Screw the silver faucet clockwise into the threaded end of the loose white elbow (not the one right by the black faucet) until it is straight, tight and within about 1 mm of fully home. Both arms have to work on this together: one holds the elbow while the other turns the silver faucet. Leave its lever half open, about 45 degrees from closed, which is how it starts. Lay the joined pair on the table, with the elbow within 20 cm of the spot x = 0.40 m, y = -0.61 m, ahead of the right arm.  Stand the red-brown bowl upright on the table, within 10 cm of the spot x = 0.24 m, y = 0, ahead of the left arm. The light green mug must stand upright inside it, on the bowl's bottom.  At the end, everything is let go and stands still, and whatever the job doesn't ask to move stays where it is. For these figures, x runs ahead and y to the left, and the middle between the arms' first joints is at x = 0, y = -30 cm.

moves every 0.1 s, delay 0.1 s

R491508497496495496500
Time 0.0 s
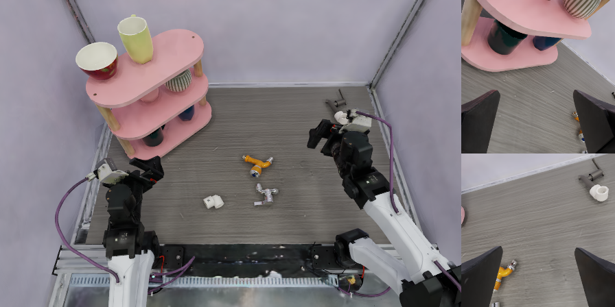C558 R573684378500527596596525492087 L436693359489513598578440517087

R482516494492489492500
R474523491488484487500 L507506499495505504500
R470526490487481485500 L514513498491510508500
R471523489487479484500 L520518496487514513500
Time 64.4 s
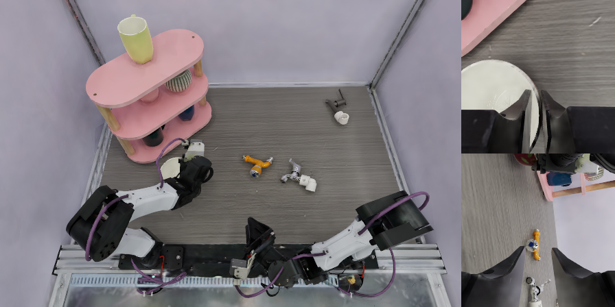C558 R513714317430517570511407534032 L464732376488552584599516504009

L499497508507497500492
L499498508507496501492
L497499507506496501492
L497499507506496502492
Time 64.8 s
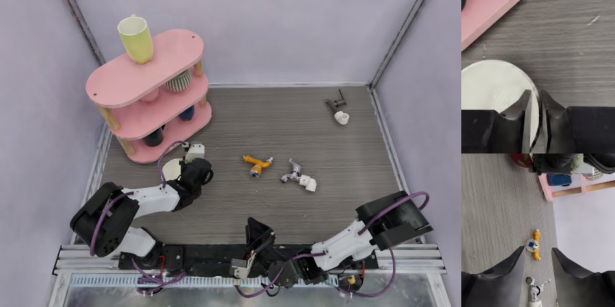C558 R513714317430517570511407534032 L465734376490552585599515503009

L496496507506496502492
L496494507506496502492
L494495505505496502492
L494495504504496503492
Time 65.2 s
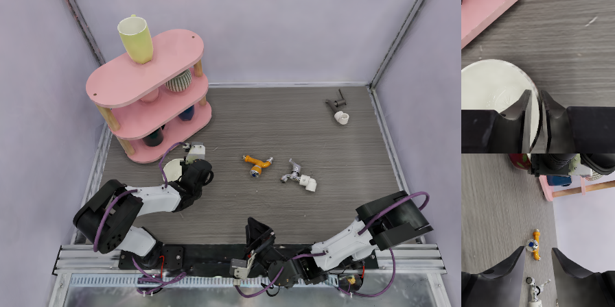C558 R513714317430517570511407534032 L465734377490550586599514503009

L494495504504495503492
L494495504503495503492
L494495504503496503492
L494495503503496502492
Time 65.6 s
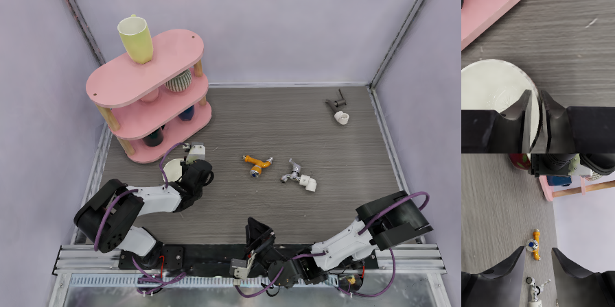C558 R513714317430517570511407534032 L465734377489549587599514504009

L495495503502497502492
L496495503502497501492
L498496503
L499497502
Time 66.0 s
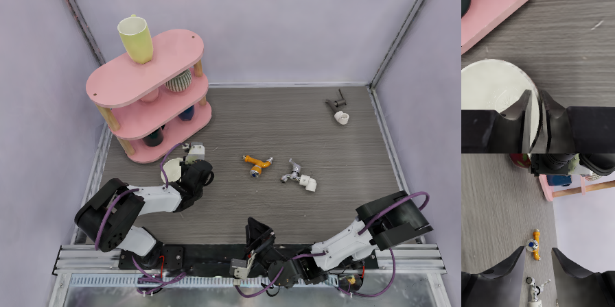C558 R513714317430517570511407534032 L464734377486548587598516507009

L501497502
L501497502
L502497502
L502498502
L502498502
L502497502
L502498502
L502498502
L501499501
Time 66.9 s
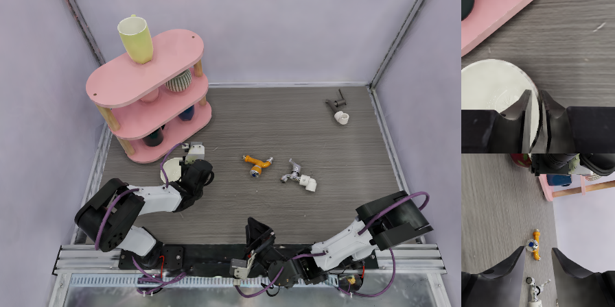C558 R513714317430517570511407534032 L464733377485547587598516508009

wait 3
L501503500
L501506500
L501506500
L500506499
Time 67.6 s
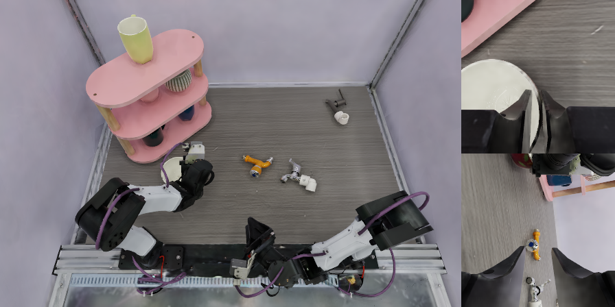C558 R513714317430517570511407534032 L464734378486546587598515508009

L499504498499501501523
L499504498499501501523
L499504497499501501521
L498506496
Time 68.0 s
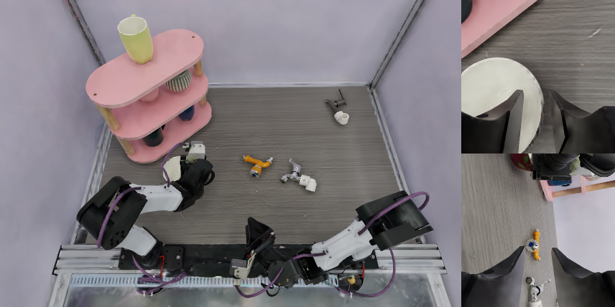C558 R513714317430517570511407534032 L465733379486545588599514508031

L497507495497501502500
L496507495497500502500
L497507495497500502500
L498507495497501502500
L497507495497500502500
L497499491
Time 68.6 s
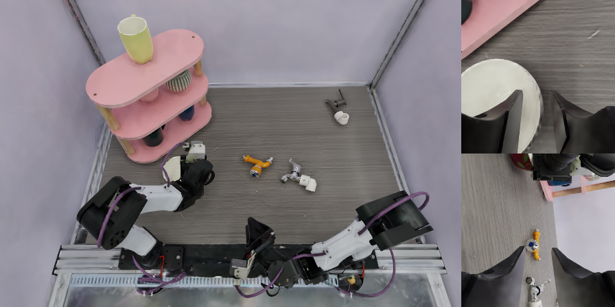C558 R513714317430517570511407534032 L465733379486545588599515508031

L499490487
L501478484
L503468483
L502454493504500500508
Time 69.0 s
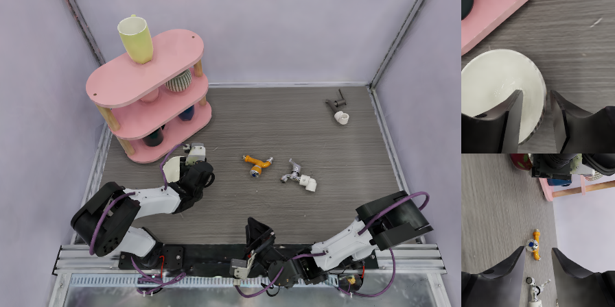C558 R513714317430517570511407534032 L464731374487548587598517505031

L500442503506501502508
L497429513508502504514
L494422516508504506509
L489420516508506509514
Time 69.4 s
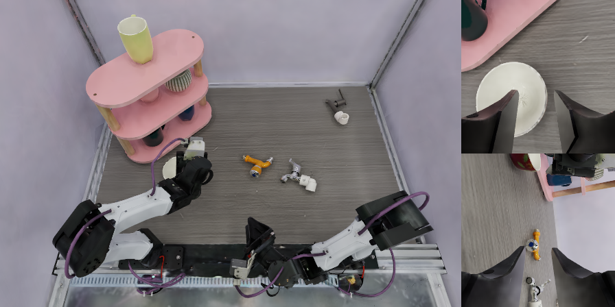C558 R513714317430517570511407534032 L465713375490541590598517503047

L484421514507507510509
L483423511506509511514
L484423509505511512509
L484422509504512512514
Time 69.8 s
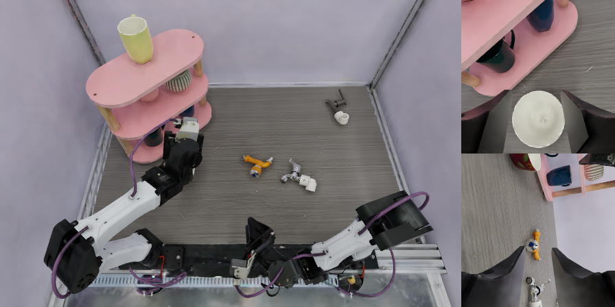C558 R513714317430517570511407534032 L460690380490533594597525501063

L484423508504513512509
L483424509503515510514
L483426510502517509508
L483429518500518503514
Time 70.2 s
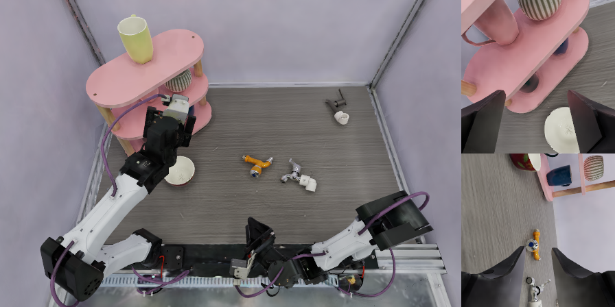C558 R513714317430517570511407534032 L452668384494528596594535496079

L487434526499519498509
L486447536497518490506
L486456540496517483500
L486469536497515480500
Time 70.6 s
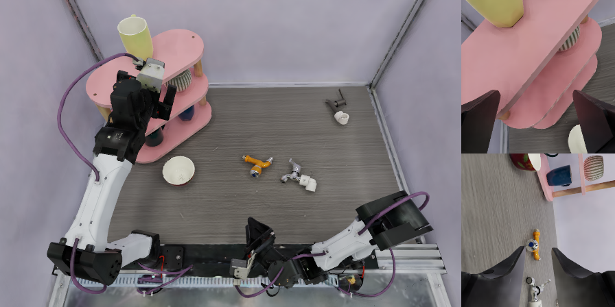C558 R513714317430517570511407534032 L441650396502530595595530489087

L489469528500513479500
L491469521503511479500
L499471513504509483500
L495469514505506484500
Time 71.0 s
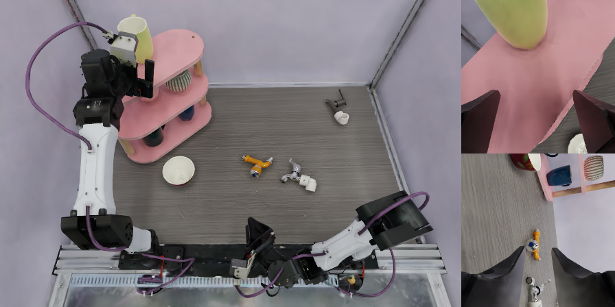C558 R513714317430517570511407534032 L432645407511531595598514485087

L492469513506505485500
L486466515507503486500
L490472510507503489500
L502477511506504492500
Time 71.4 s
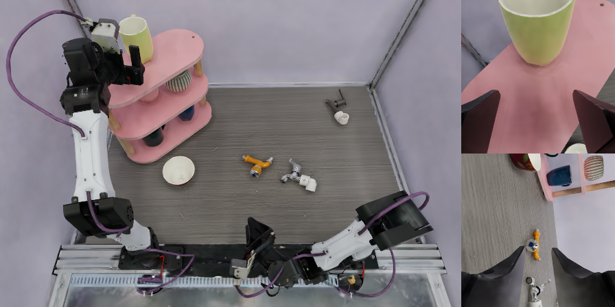C558 R513714317430517570511407534032 L426641412513528595599503486087

L511480512505505495500
L512478515506504497500
L510480513506504498500
L511482510505503498500
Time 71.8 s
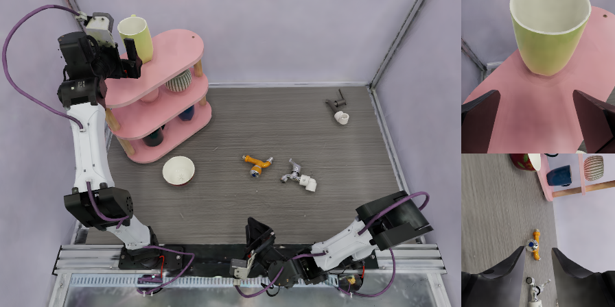C558 R513714317430517570511407534032 L426641416515528595599500485087

L510480509506503499500
L510478509506502499500
L509480508506502499500
L507481508505502499500
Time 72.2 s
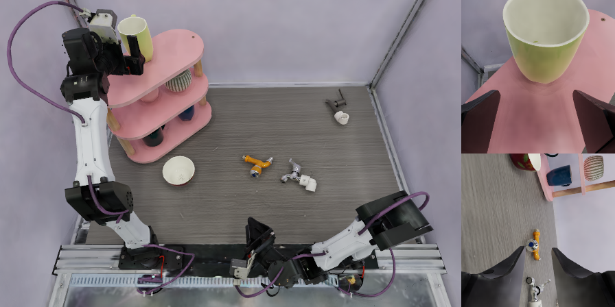C558 R513714317430517570511407534032 L428640419517528595599499483087

L506482507505501499500
L506481505505501499500
L506482501505501499500
L506482499505501499500
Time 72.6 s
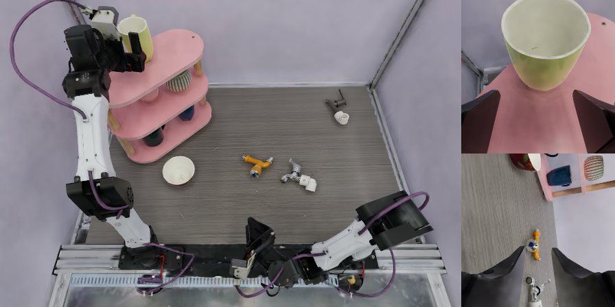C558 R513714317430517570511407534032 L428640422517528595599500483087

L505482498505501499500
L505482498505501499500
L506482498505501498500
L505482498505501499500
L504486499504501499500
L502490499503501500500
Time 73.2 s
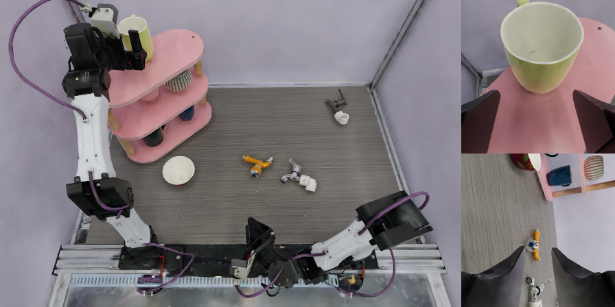C558 R513714317430517570511407534032 L429637421517525595598499483087

L501494500
L501497500
L501497500
L501497500
L501498500
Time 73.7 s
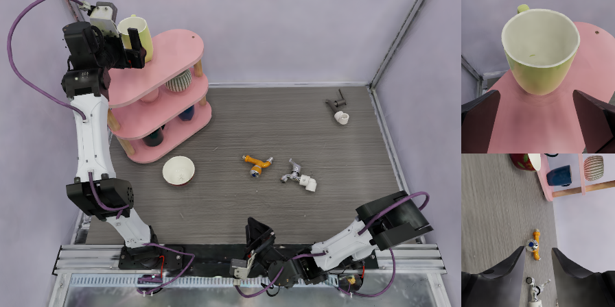C558 R513714317430517570511407534032 L429636421517524596599499483087

L501498500
hold
hold
hold
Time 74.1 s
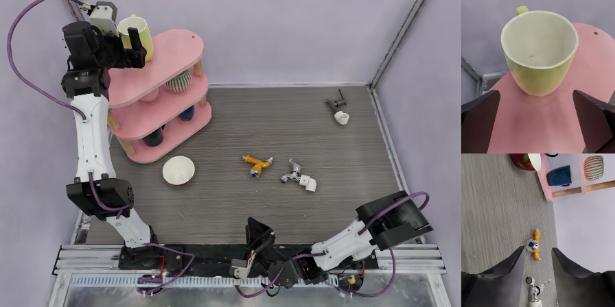C558 R513714317430517570511407534032 L429636421518524596598499482087

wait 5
L501501504
L503502508
L504503512
L505507516
L503510519
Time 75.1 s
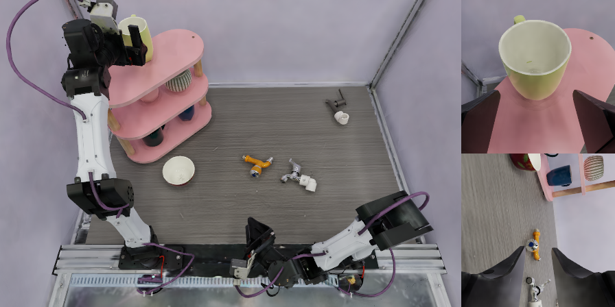C558 R513714317430517570511407534032 L431634422519521596598500481087

L501511519498498500500
L500510519498497500500
L499509519498497499500
L499507521498497499500
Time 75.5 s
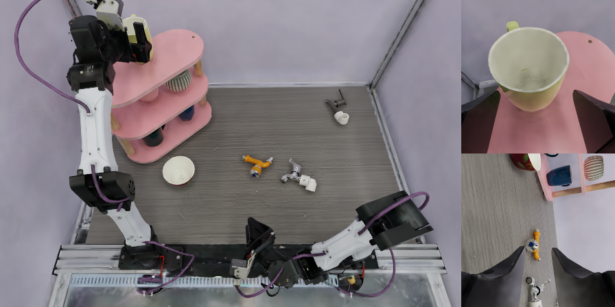C558 R513714317430517570511407534032 L433635428521521595598500479087

L499508521498497499500
L500511520497497499500
L501513519496498499500
L502514518496498499500
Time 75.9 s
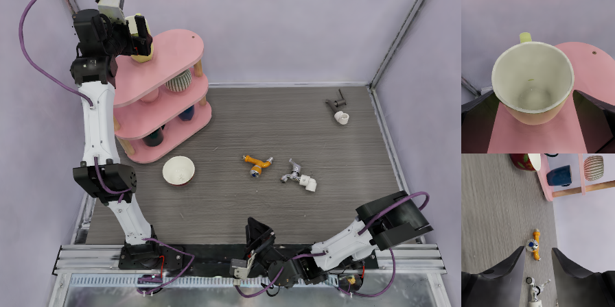C558 R513714317430517570511407534032 L433634433519519596598500480087

L501515517495498499500
L501516511494498499500
L500516507494498499500
L499517503494498499466
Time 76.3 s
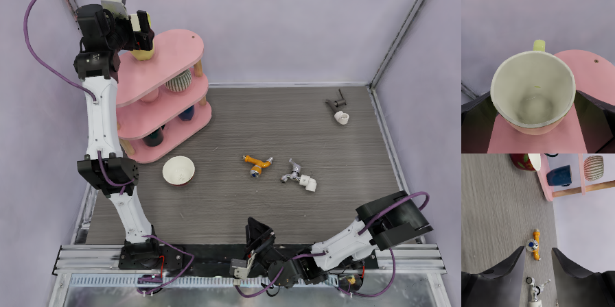C558 R513714317430517570511407534032 L433633437519518596598501480087

L499516502494498499466
L500516502494498499472
L500516502494498499472
L500516502494498499472
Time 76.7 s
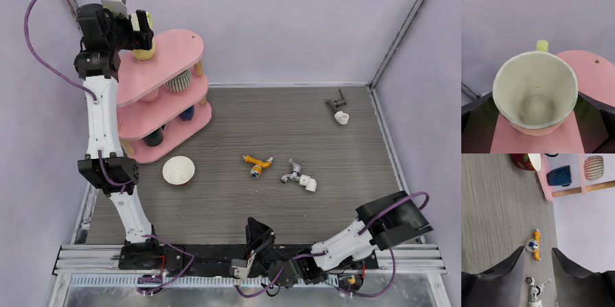C558 R513714317430517570511407534032 L433633437518519597598501481082

L500516502495499499490
L499516501495499499490
L508507491495499500490
L516499480496498500490
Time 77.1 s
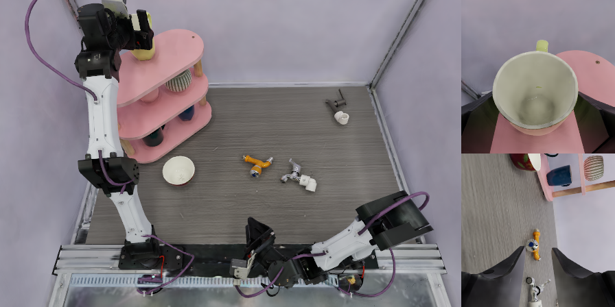C558 R513714317430517570511407534032 L433633437517519597598501482082

L525497469496497501490
L531496458495497501490
L533494452496497501490
L523493461498497501490
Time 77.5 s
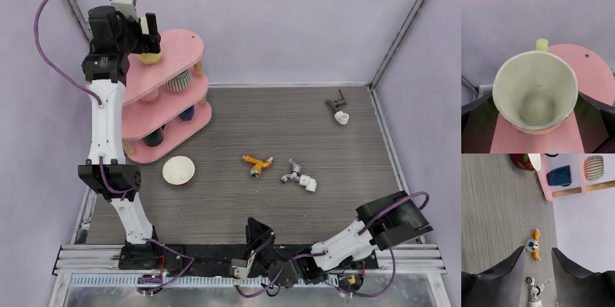C558 R513714317430517570511407534032 L443633429515524596599501484082

L517494463499496501490
L513495462500494501490
L516496457500494501490
L514496462501495501490
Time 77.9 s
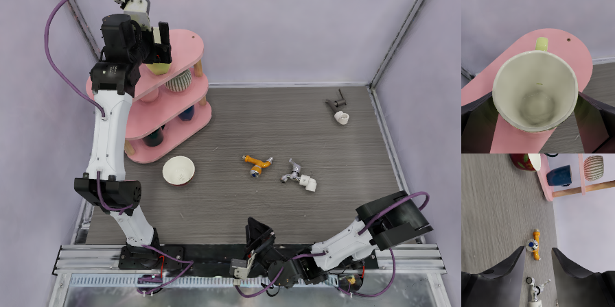C558 R513714317430517570511407534032 L450634418511526596599502488082

L512501462500496501490
L508506463501495501490
L509511460500494501490
L507512466499495500490
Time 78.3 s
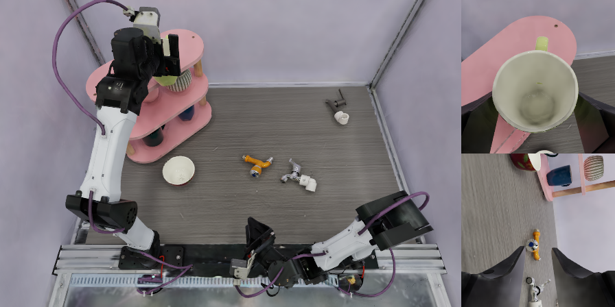C558 R513714317430517570511407534032 L455634407509525596599504490082

L506521468498494499490
L504529472498493499490
L503518469504492498490
L500487473513493496490
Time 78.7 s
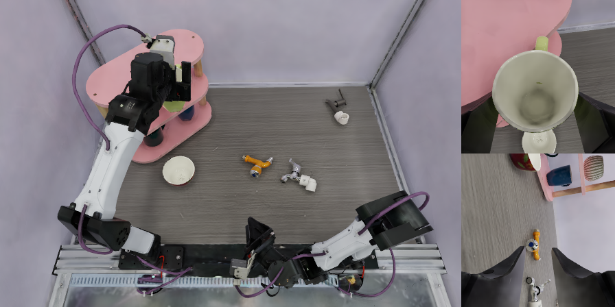C558 R513714317430517570511407534032 L461655396506544590599507490081

L496474477519492493490
L493476481521491492490
L496490483520491492490
L498487490519492493490
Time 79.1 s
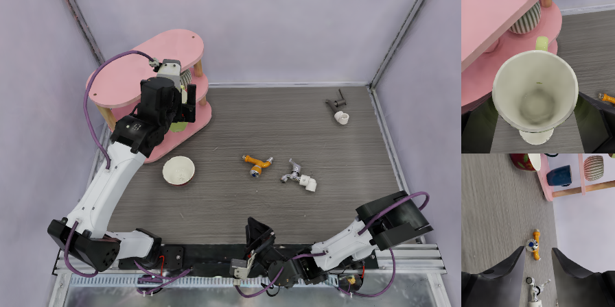C558 R513714317430517570511407534032 L461662386503543590599508493081

L499487496520492492490
L497487500522491490490
L497495498522491490490
L497488499521492490490
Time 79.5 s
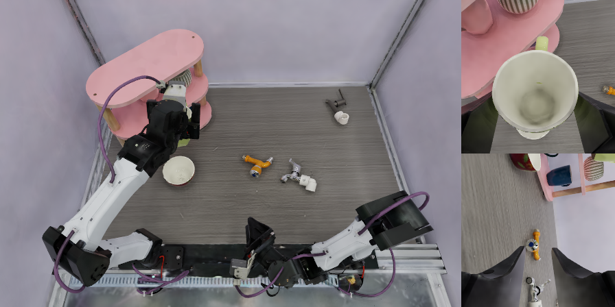C558 R513714317430517570511407534032 L462673381500542591600509496081

L496487502521491490490
L495488505523490489490
L494497504523489489490
L494493504521491490490
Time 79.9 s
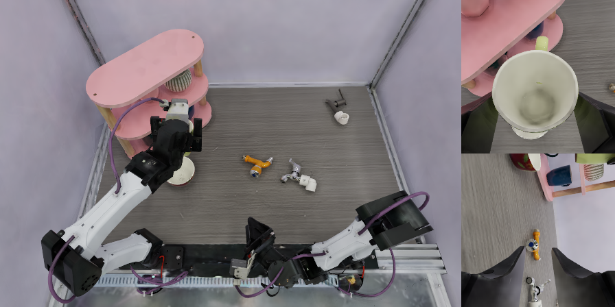C558 R513714317430517570511407534032 L462685378496539592600509500081

L493491505521490490490
L492489506522490490490
L490496505523489490490
L491492505521490491490
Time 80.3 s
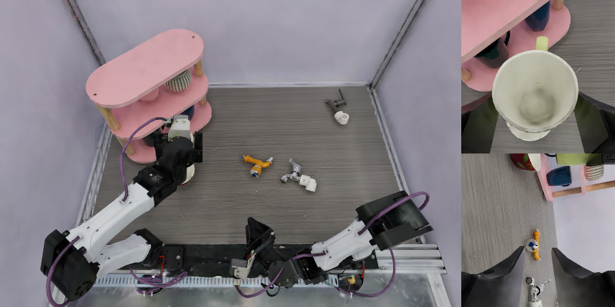C558 R513714317430517570511407534032 L460696376492536593599510505081

L489493505521489491490
L488491505522489491490
L486494504522489492490
L486493504520489492490
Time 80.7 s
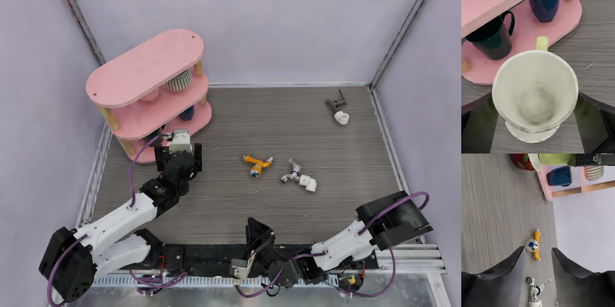C558 R513714317430517570511407534032 L457707374486532594599512511081

L489487506519490492490
L492481508519492492490
L494481507517493493490
L494481506516494494490
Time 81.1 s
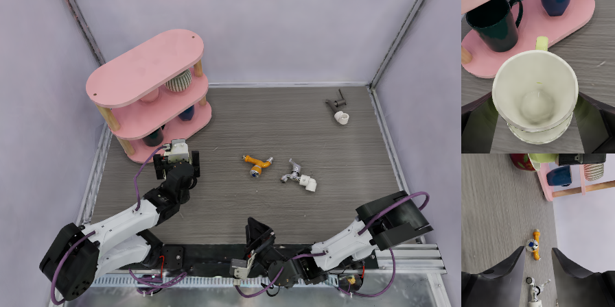C558 R513714317430517570511407534032 L454713374482527594598511516081

L495480506515494494490
L495480507514495494490
L495480506514495494490
L495481506513495494490
